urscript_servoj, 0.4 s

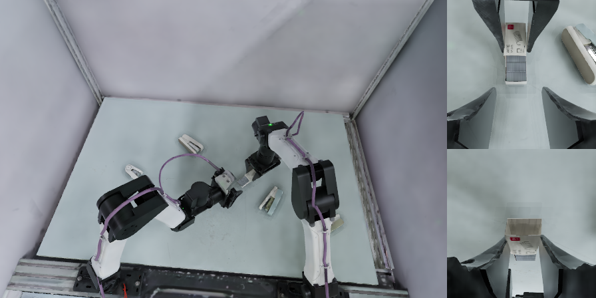R joints 20 130 105 -64 -2 70, 392 -124 41, 2 3 -100, -76 -64 -3, 31. L joints -48 119 42 65 1 1, 331 -61 56, 65 -74 -20, -75 -66 0, 50. Camera -84 -28 938, 54 2 -84, 7 -100 2
servoj([0.3461, 2.2680, 1.8277, -1.1166, -0.0284, 1.2147]) # right
rq_move(163) # right
servoj([-0.8297, 2.0778, 0.7312, 1.1350, 0.0214, 0.0137]) # left
rq_move(110) # left

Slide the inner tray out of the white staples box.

servoj([0.3000, 2.3560, 1.8777, -1.1643, -0.1480, 1.1421]) # right
rq_move(171) # right
servoj([-0.8395, 2.0813, 0.7337, 1.1421, 0.0214, 0.0091]) # left
